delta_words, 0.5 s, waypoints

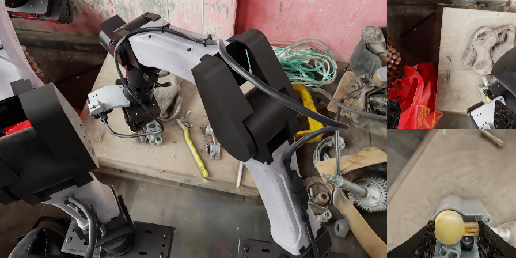R -134 636 385, -23 97 -11, -40 0 92, 35. L -243 381 440, 6 88 46, 99 0 -14, 75. Camera 701, 0 87 50, 100 0 0

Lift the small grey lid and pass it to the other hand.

R open 15 L open 1
